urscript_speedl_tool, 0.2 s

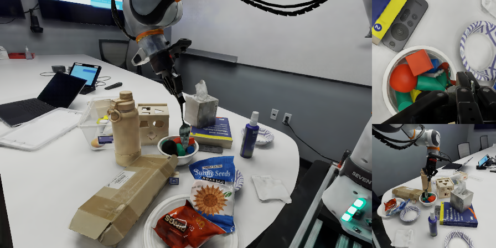R -3 212 630, 51 84 -17, 36 -39 -85, 3. Camera 444, 2 43 90, 100 -6 0

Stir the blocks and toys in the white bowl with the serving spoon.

speedl(in_tool([0.004, 0.092, 0.026, 0.41, -0.04, 0.12]), a=5)
rq_move(255)
